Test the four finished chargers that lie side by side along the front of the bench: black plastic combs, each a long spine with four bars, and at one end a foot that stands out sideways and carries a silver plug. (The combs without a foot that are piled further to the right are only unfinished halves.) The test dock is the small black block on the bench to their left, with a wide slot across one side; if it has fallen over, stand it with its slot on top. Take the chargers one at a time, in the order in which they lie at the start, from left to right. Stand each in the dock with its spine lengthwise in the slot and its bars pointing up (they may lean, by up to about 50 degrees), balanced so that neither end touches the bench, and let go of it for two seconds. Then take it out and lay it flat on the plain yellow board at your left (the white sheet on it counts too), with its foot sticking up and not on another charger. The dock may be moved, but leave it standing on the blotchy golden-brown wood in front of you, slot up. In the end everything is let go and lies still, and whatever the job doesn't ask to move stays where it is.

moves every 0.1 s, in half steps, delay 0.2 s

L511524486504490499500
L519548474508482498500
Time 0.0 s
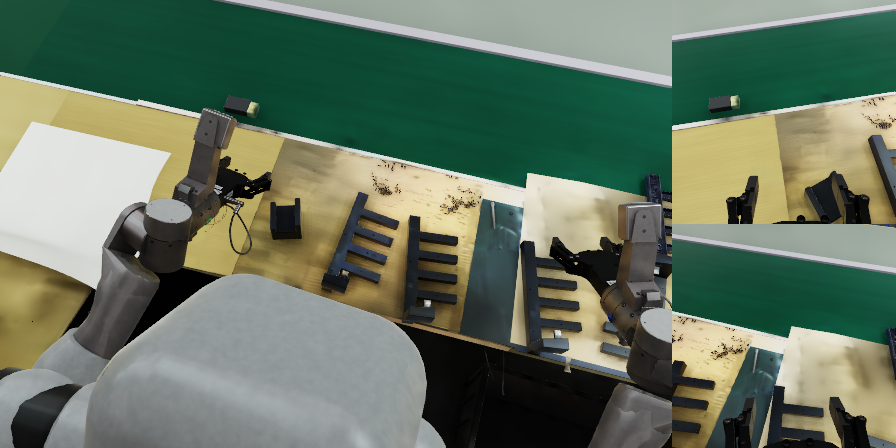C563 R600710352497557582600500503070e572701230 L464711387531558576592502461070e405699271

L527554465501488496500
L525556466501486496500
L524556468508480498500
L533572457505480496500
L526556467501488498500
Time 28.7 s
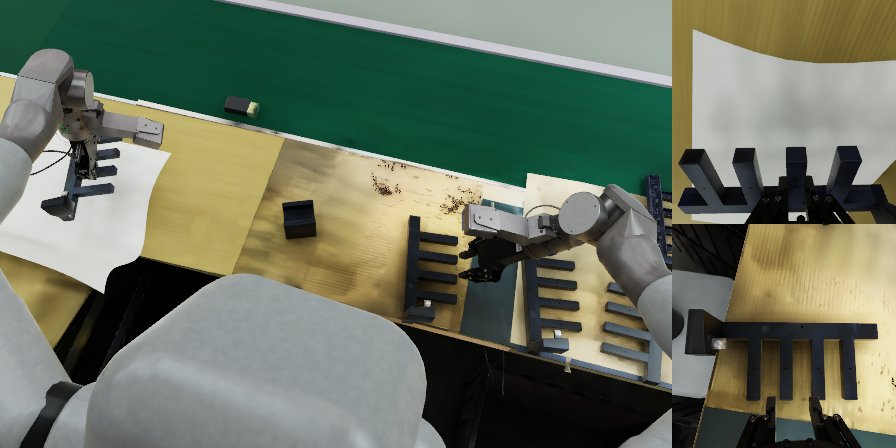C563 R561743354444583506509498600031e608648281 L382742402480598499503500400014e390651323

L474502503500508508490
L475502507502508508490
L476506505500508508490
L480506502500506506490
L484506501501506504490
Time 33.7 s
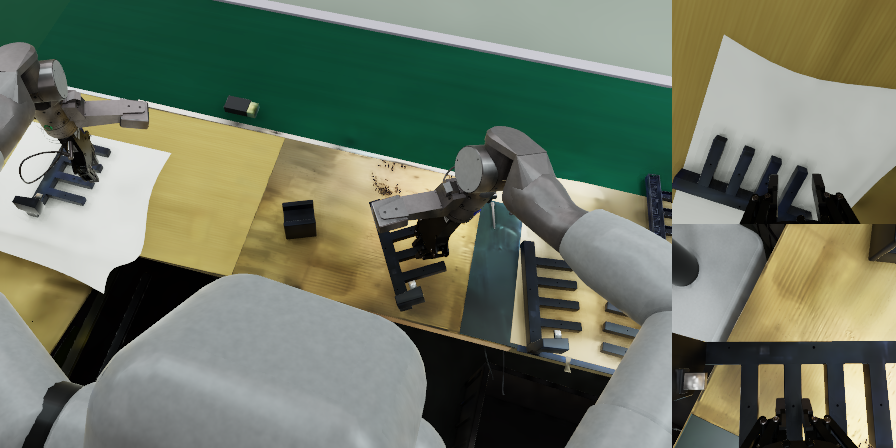C563 R539737359475597493474500597014e592641299 L386737400500600501524501403031e385644320

R460472520512470476490 L538482487509472474500
R458474521512470476490e439454532 L534484488510472476500
R458476521514470477490e438452529 L536484487512474478500
R461474522516470477490 L535484486512474478500
R462478519516470477490 L537484483515474479500
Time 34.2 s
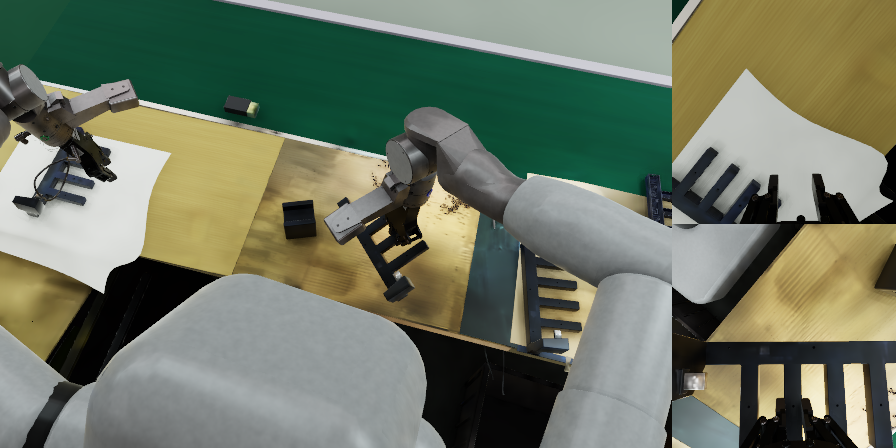C563 R530731363498600499450500587014e578633307 L396732398522597513548501412031e377642310

R459480518517470478490 L535484486515474481500
R459482518519470480490 L536486481515474481500
R460482520519470480490 L537486483517474480500
R458484519520470482490 L536486481518474482500
R458486519522470483490 L536486481518474482500
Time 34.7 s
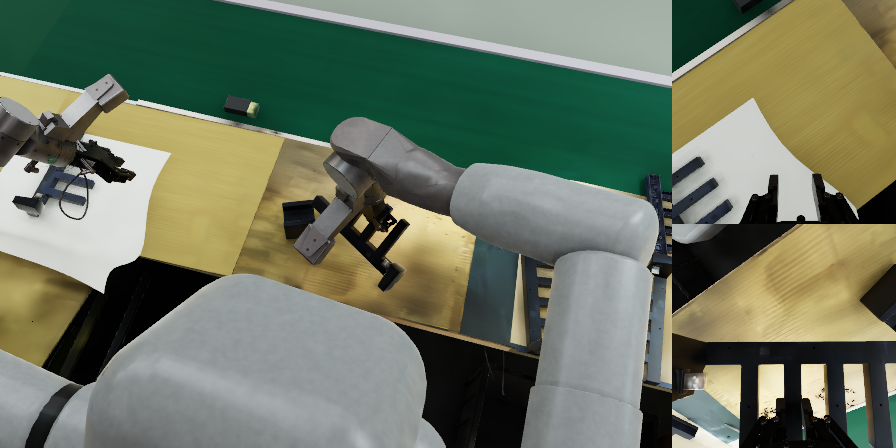C563 R521727369516597516430500571014e565626312 L406727396534588534569501428031e369639298

R459488516522470483490 L538486481518476484500
R459490516522470483490 L538490479519474486500
R459490516523470485490 L539488478519474486500
R459492516523470487490e482512503 L539490476519476486500
R459494518524470489490e490522503 L538490481521476488500
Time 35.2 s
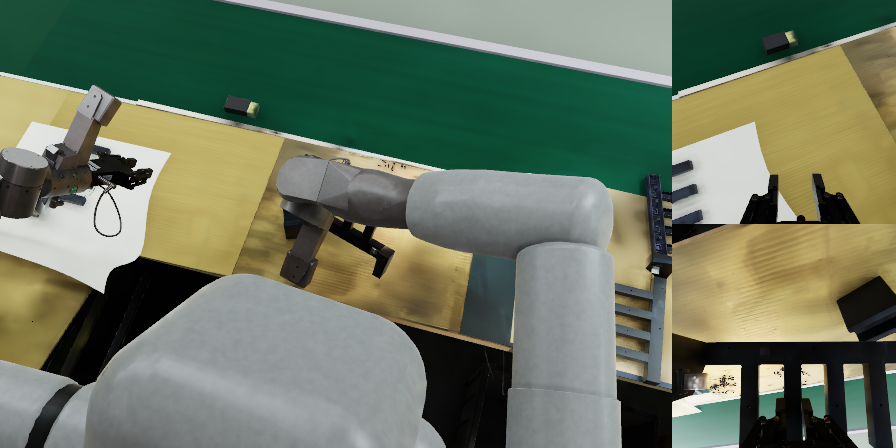C563 R511724374523589540414500550014e555623313 L415722393535573559585501448031e366634288

R457502510521472492490 L538492481519476488500
R457502510522472491490 L538492479518478491500
R458500512525470493490e495528504 L536492481517480493500
R457504510524470495490e503536503 L534496482515484494500
R461508509522474496490 L529496485513486494500
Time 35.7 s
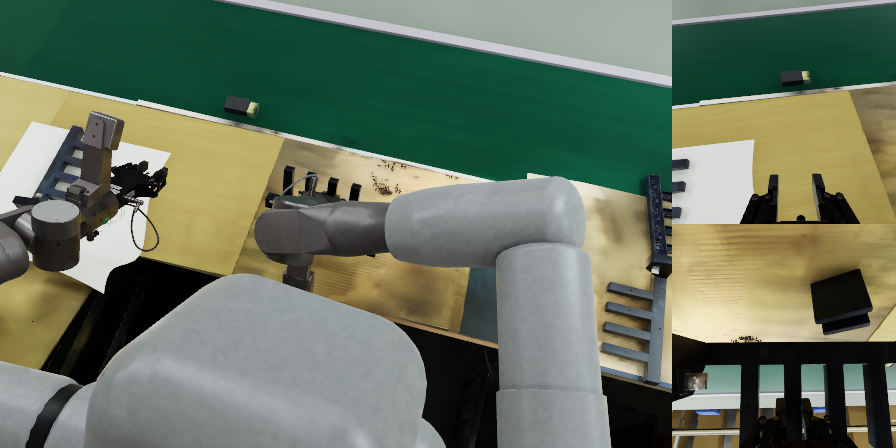C563 R500722380517575564403500525014e550626314 L422718391525556579595501469031e366633287

R465506510522476498490 L522500489507490496500
R467504508520478498490 L517500493505494496500
R474504505514482498490e513536500 L511498495504496499500
R485504500506490500490e520536498 L507502494
R494508500504494501490 L505502496501498498500
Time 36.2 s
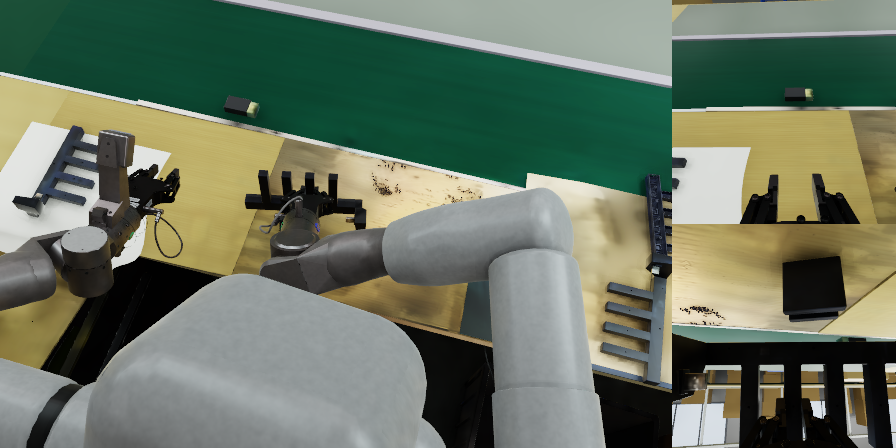C563 R491722383502559581400500503014e550632314 L427716389519548586598501479031e367637291

R488506503508492500490
R487504504508492500490e515534496 L501502498
R487504504509490502490e522542496 L502500499
R492508502505494503490 L502500499502498499500
R492508502506494500490 L502498499
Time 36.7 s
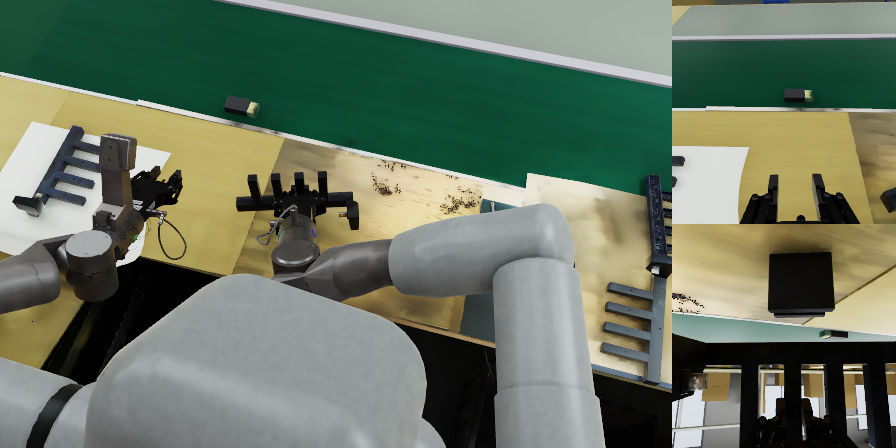C563 R487722384495553585400501494014e553639313 L428716388518547587598500480031e367637291

R493502504506494500490e515530494 L503500497
R496502499e517528493
R504504501
hold
hold
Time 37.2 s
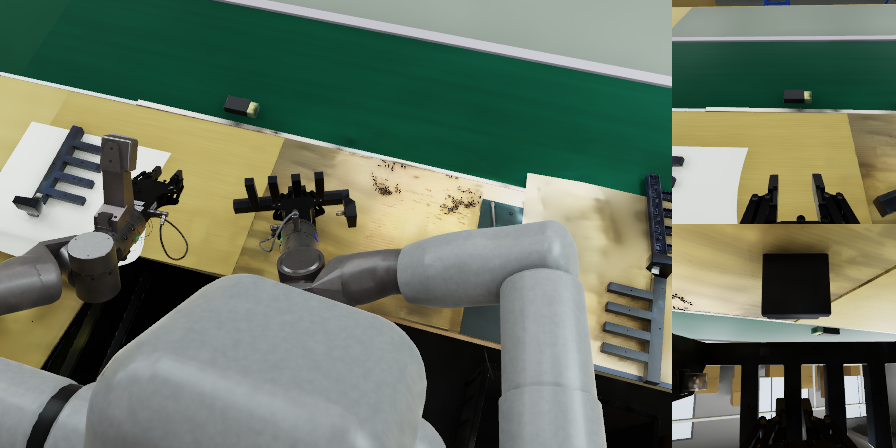C563 R485723385491550586401500489014e557646312 L428716388518546587598500480031e367638291

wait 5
R496512493502498501490
R494526487506494505490
R496548480e511554486
R504558478e511566480
R506554479
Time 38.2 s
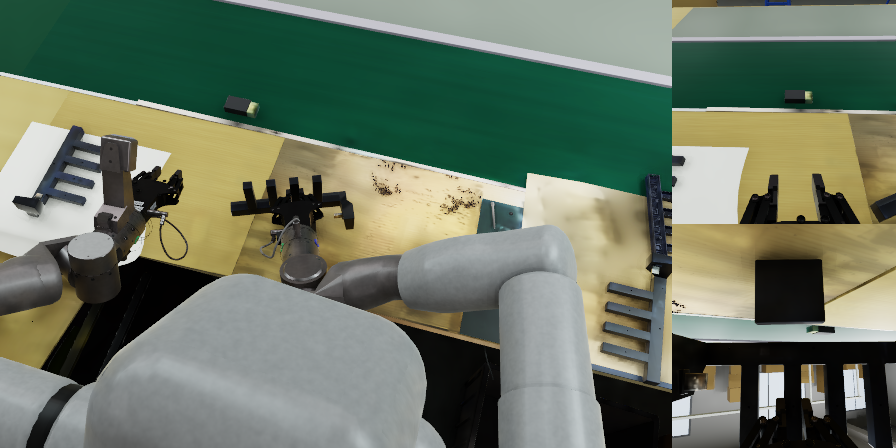C563 R484726384488547588401499487014e557648312 L428716388517546587598500481031e367638292

R502540485
R500520494
R496508495e502516493
R495500497500500500518e505512494
R501502498500502500518
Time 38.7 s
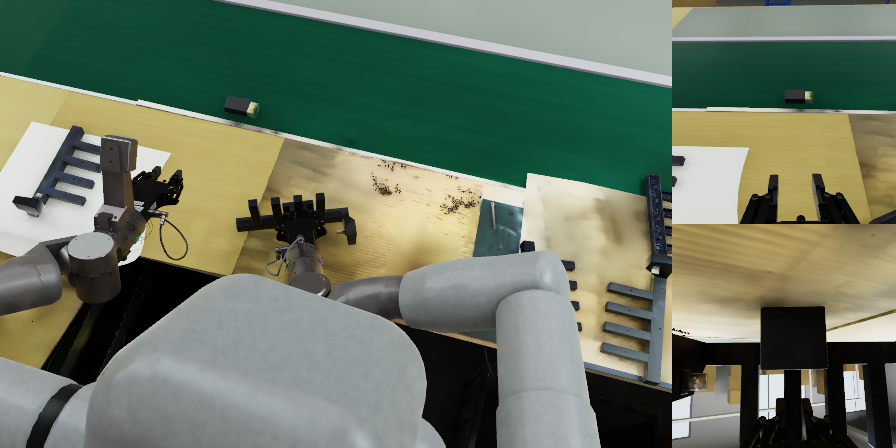C563 R485735381488547587401499487014e558658309 L428716388517546587598500481031e367638292

R500502500500500500515
hold
hold
hold
hold
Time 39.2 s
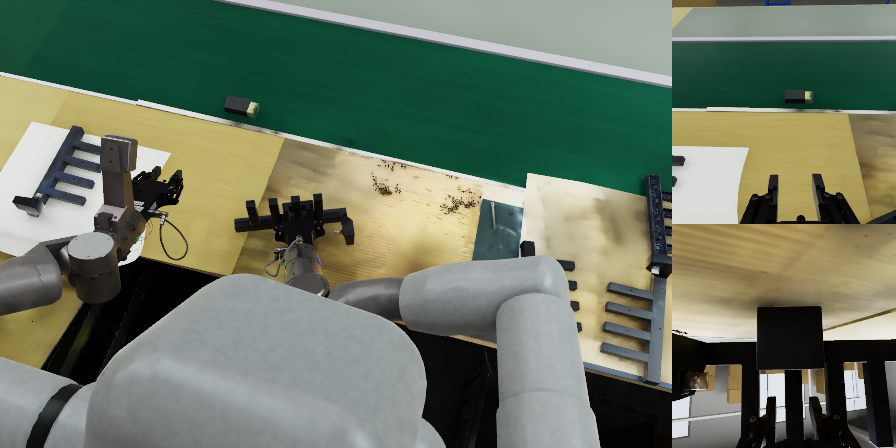C563 R485735381488547587401499487031e559659308 L428716388517546587598500481031e367638292

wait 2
R503476480
R507454460
R501458468
R526474476494506500500e538498493
R555482474489514499500e550500487
R566484470485516500500
R567492474484516501500 L519500492502496501500
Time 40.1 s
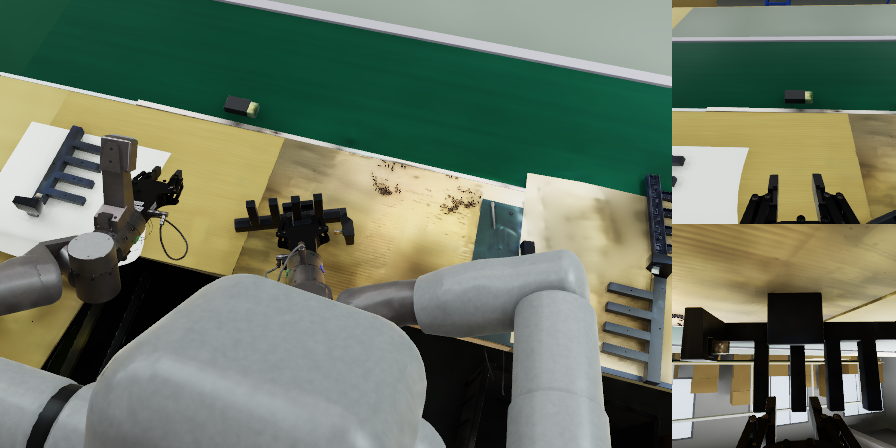C563 R489728373491550586400500490031e565656308 L428716388517546587598500481031e367638292

R571494486486518502500 L538502487502492501500
R573500487485518500500 L555504480501492498500
R550500492489512499500 L538502487
R550498492490512501500 L545502483501494498500
R561500486486516502500e533472492 L556502479504490499500
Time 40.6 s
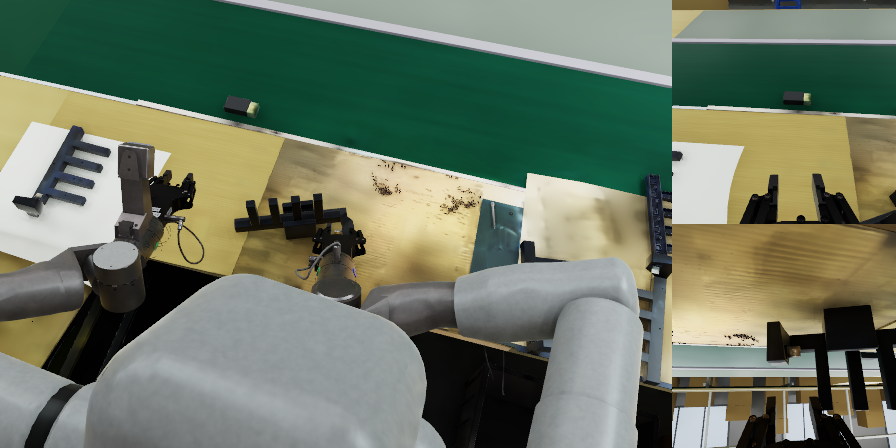C563 R507728368504561579400499505031e576653305 L434716386512544589599500486031e369643297

R575500486484518503500e539464491 L577504471505490496500
R549496496492512502500 L553504480504494499500
R553498495492512502500 L553506480502494499500
R563502486486516502500 L556502479504490501500
R576500488484520503500e537464485 L574504474504490499500e552624479
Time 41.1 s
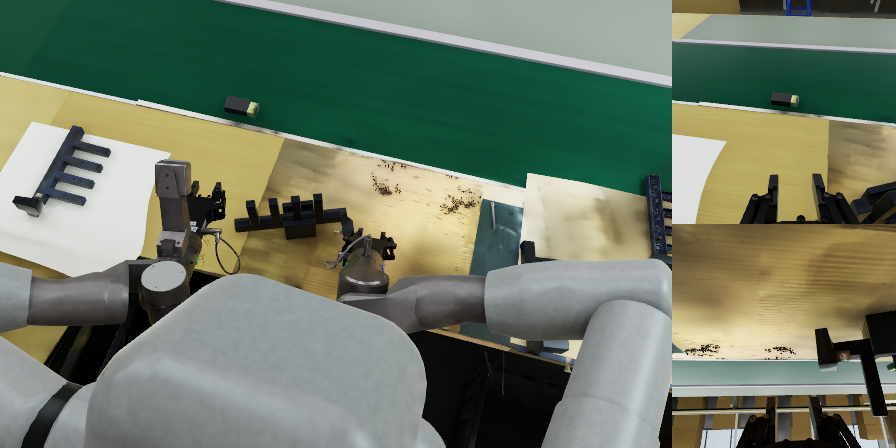C563 R520729364512570570402499518031e584648303 L447716381504540591600500495031e377655304

R548498494490512503500e519462494 L549506482502492499500e532614447
R551496498492510502500 L538514479499486498500e548646392
R563500488489516505500 L547516476499484498500
R576500488487520506500 L556522469499482496500
R548498492490512503500e521470488 L536520479499488496500
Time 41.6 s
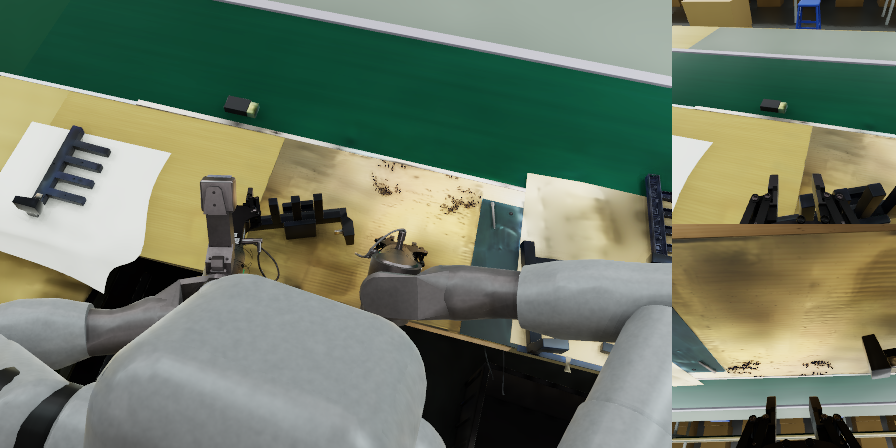C563 R535731361518578559405499531031e591642299 L462715376498535594600502502031e389680297

R548498494491512505500e518466489 L541524482497492497500
R558498493489516505500 L550518487502492501500e587552448
R566500491489518505500 L560524483500492500500e597548447
R546498495493512504500 L542526486498492501500
R539498497493510504500 L530520495
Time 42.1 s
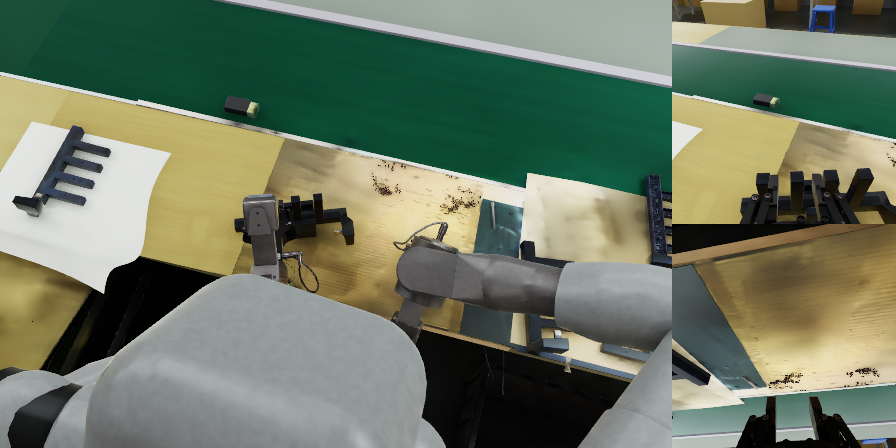C563 R550732357522586547410499544031e598637294 L475717372490533594599500511031e409700280

R534500496493510504500e510478491 L525516499e543514469
R533498499495512504500e508474493 L521514500e542512459
R527496500497508503500 L513520496
R523496502497506503500 L510516499
R520500498496506501500 L509510502e529504471
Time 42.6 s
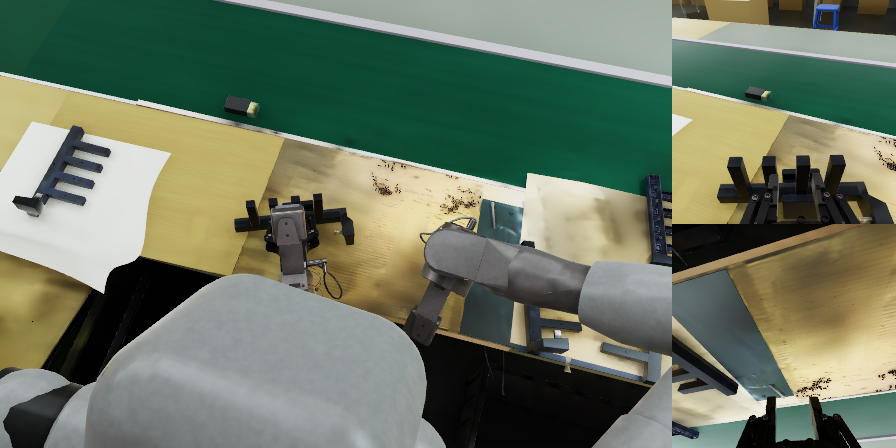C563 R558733355522589539414499552031e602634290 L482721370488533594599500513031e422705272

R515498500499504502500 L511508501e534504461
R513498500499504502500e501484498 L505516496
R515498500497506503500e500480500 L504512499
R515496502 L506508500e525502478
R507496502 L504506501e521500479
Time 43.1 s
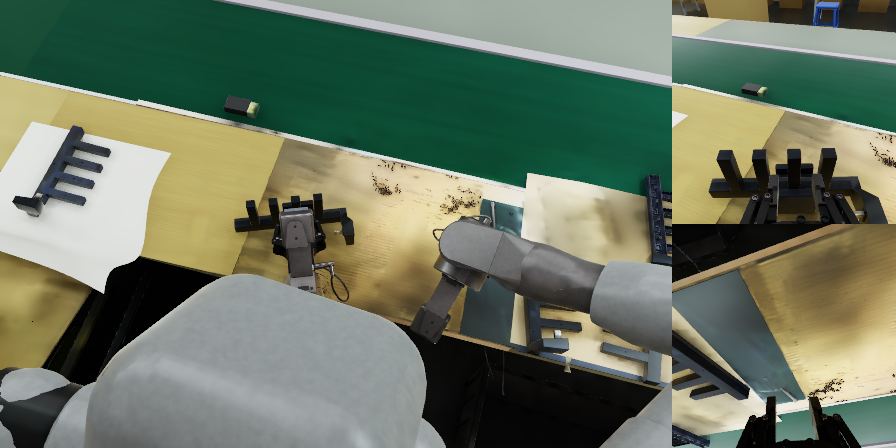C563 R563733354522591535417499556031e604633288 L485723370487533593599500513031e427705267

R504498501 L498510499
L496506501
L498504501
hold
hold
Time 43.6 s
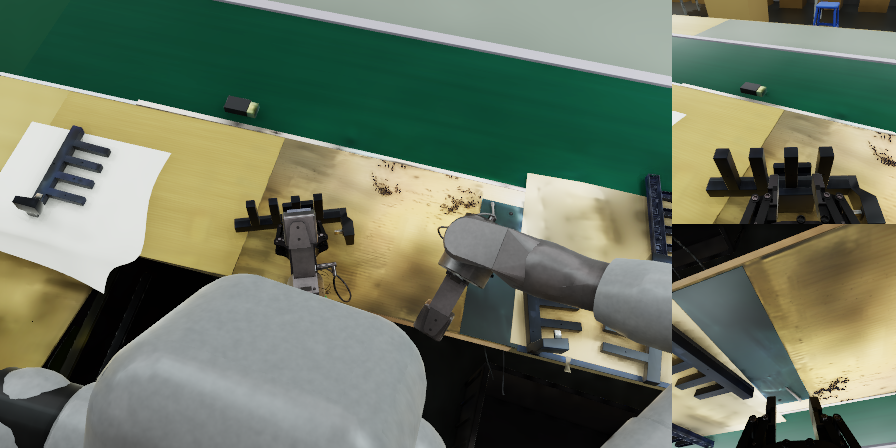C563 R564733354522591534417499556031e604631288 L485724370487533593599500513031e430706265

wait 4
R515502496493508504500 L496528514
R529506494488516508500 L493554525
R529502500493516506500 L490544522
R536504496488520510500 L491536528499500504500
R549508488482526516500 L493540540e513502517
R564508492482532518500 L491532542e514502519
R563510488483532520500 L492516536
